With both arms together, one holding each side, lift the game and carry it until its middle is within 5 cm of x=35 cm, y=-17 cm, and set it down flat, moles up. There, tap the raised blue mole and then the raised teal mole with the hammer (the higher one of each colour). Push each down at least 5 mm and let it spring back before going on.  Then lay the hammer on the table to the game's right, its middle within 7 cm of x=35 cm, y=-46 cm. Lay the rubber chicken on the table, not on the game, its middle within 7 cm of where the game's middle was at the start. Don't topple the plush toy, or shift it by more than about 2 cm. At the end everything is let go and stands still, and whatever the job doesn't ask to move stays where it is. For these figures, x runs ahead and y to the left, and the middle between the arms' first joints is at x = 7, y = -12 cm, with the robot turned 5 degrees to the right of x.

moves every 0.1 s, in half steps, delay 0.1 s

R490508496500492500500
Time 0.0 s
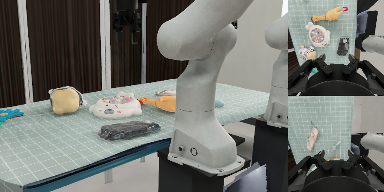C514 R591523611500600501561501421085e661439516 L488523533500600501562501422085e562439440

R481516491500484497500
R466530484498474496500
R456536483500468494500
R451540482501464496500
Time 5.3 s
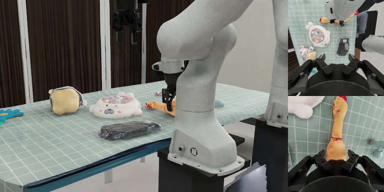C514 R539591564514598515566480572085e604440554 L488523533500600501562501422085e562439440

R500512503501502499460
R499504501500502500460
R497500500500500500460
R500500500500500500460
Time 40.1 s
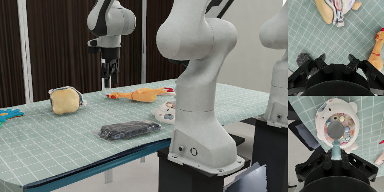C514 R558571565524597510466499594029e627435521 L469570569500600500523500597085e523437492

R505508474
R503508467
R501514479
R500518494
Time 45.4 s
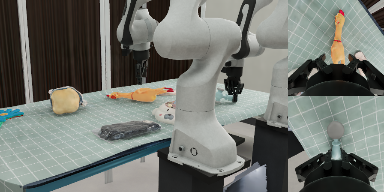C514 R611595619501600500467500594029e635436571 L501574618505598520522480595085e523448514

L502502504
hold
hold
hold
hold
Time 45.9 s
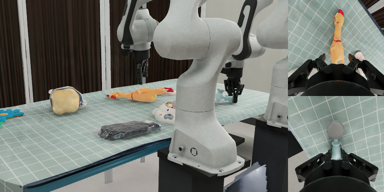C514 R611596619501600500467500594029e635436573 L501574619505598520522480595085e523448514

hold
hold
hold
hold
R501500499499500501525 L500510503
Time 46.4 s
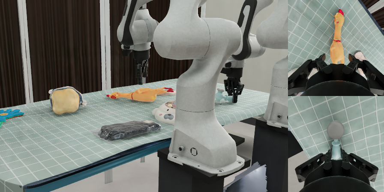C514 R611596619501600500467500594029e635436573 L501575619505598520522480595085e523448515

R500500500499500501525 L500518503
R500500500500500500525 L500538508
R500498500500500500519 L500550511
R500486500500500500511 L500558514
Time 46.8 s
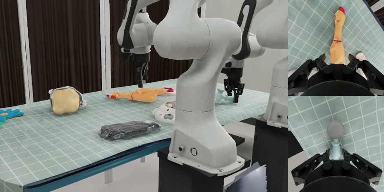C514 R611596619500600500467500594048e635436572 L502580620505598519522480596085e522451517

R501472501 L500556514
R502448507 L500538511
R499434513 L500526508
R498436514 L500518506
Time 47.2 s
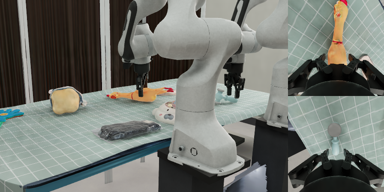C514 R612589621501600500467500594055e633433562 L502590622505598519522480596085e520457524

R498438517 L499516504
R502442518 L500514506
R502440521 L499510504
R499454513 L500504503501500501460
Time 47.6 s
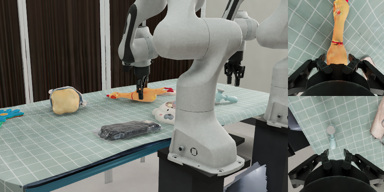C514 R612575625501600500467500594055e629432545 L502594623505598519522480596085e520459525

R497470509 L499502501501500501460
R500488503 L500500500501500501460
R499494501 L500500500501500501460
L499500499501500501460
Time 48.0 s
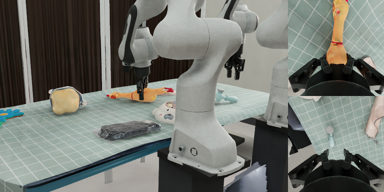C514 R612569627501600500467500594055e628432539 L502594623505598520522480595059e520459526

L498502496500500500460
L500490497500500500460
L501478501500500500460
L501466501500500500460
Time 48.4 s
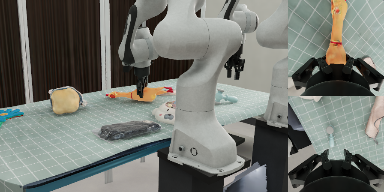C514 R612569626501600500467500594055e628432538 L502593623505598520522479595052e520459525

L501468499500500500460
L501474499
L501480499
L501482499
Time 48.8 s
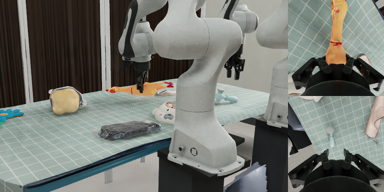C514 R612569626500600500467500594055e629432538 L502587623504598520522479595052e522456523

L501486499
Re510498504 L501488499
Re511498505 L501486499
L501482499
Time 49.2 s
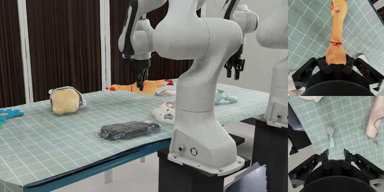C514 R611569626500600500467500594055e629432538 L502585623504598520522479595051e522454522

L501486499
L503494500
hold
hold
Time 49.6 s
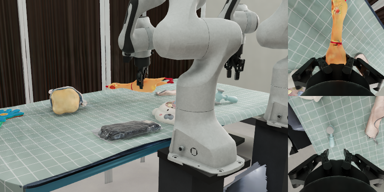C514 R612570626500600500467500594055e630432539 L502583623504598520522479595051e522453521

hold
hold
hold
hold
hold
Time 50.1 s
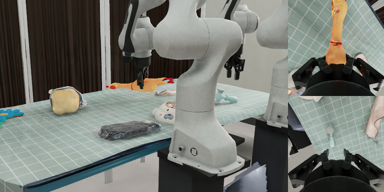C514 R612569626500600500467500594055e630432539 L502583623504598520522479595051e522453520

hold
L493502490
L487504479
L476510458
L471510446
L470512441
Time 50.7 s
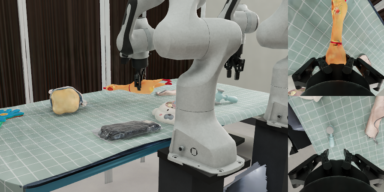C514 R612569626500600500467500594055e630432539 L499584617504598520522480595051e521452519

L470510444
L471512446
L471512446
L473510444
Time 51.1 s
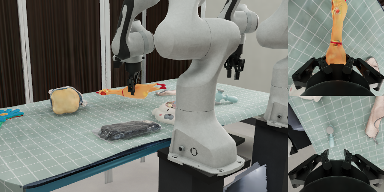C514 R612569626500600500467500594055e630432539 L492587605504598520522480595051e519449514

L471510446
L483504468
L486506474
L489504473
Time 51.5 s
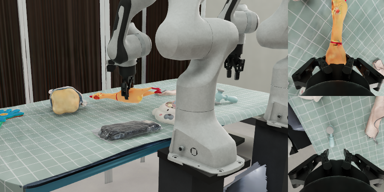C514 R612569626500600500467500594055e630432539 L486589596504598520522480595051e516448511

L482508464
L487504476
L497504489
L498506490
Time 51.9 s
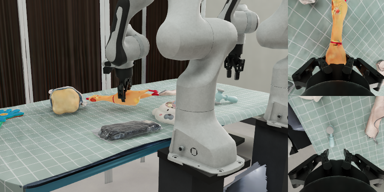C514 R612569626500600500467500594055e630432539 L483590591504598520522480595051e515447509

L491508483
L490508485
L495506490
L500510494
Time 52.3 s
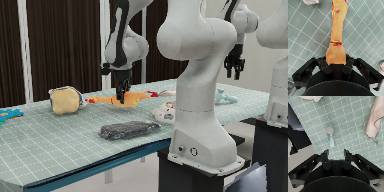C514 R612569626500600500467500594055e630432539 L482591588504598520522480595051e514447509

L498514496
L500514497
L499508499
hold
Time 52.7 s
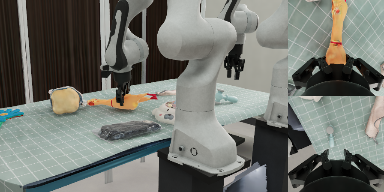C514 R612569626500600500467500594055e630432539 L481594587504598520522480595051e513448509

hold
hold
hold
hold
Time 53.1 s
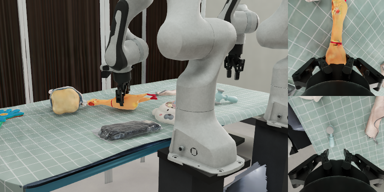C514 R612569626500600500467500594055e630432539 L481594587504598520522479595051e512448509

hold
hold
hold
L500500500500500500534
L500500500500500500534
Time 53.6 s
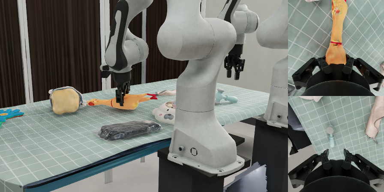C514 R612569626500600500467500594055e630432539 L481594587505598520522479595051e512448509

L500500500500500500534
L500500500500500500527
L500490497500500500518
L500480497500500500509
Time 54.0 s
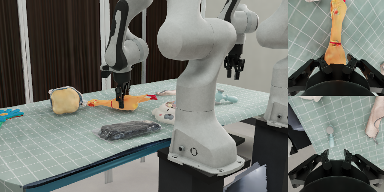C514 R612569626500600500467500594055e630432539 L481594587504598520522479595080e513448508

L498452490
L498434484
L499424480
L499430480
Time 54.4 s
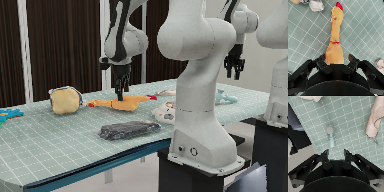C514 R612569626500600500467500594055e630432539 L481583585504598521522479595085e517443503

L500454486
L498472490
L500492494
hold
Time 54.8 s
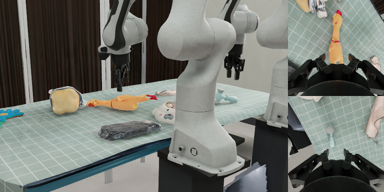C514 R612569626500600500467500594055e630432539 L480574583504598521522479595085e522438496

hold
hold
hold
hold
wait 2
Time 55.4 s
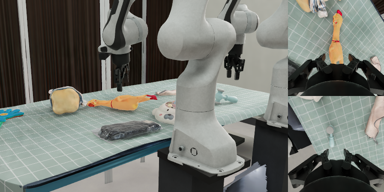C514 R612569626500600500467500594055e630432539 L480574583504598520522479595085e522438496

hold
hold
hold
hold
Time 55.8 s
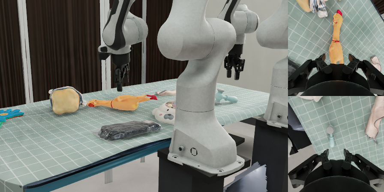C514 R612569626500600500467500594055e630432539 L480574583505598520522479595085e522438496

hold
hold
hold
hold
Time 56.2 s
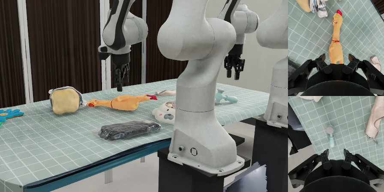C514 R612569626500600500467500594055e630432539 L480574583505598520522479595085e522438496

done
